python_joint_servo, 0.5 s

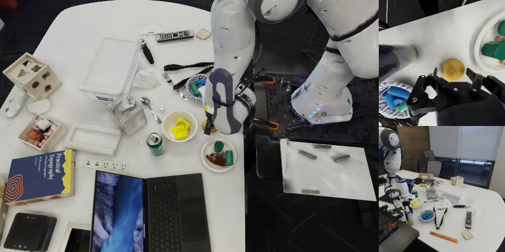R joints 0 50 11 -143 36 196 -14, 362 35 11, 0 0 -100, 24 97 0, 88. Camera 416 544 994, 4 -45 -89, -100 -8 0
arm.servo_j([0.005, 0.872, 0.191, -2.500, 0.626, 3.414, -0.250])
arm.gripper.move(0.088)

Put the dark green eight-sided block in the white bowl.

arm.servo_j([0.169, 0.569, 0.110, -2.646, 0.777, 3.237, -0.158])
arm.gripper.move(0.053)
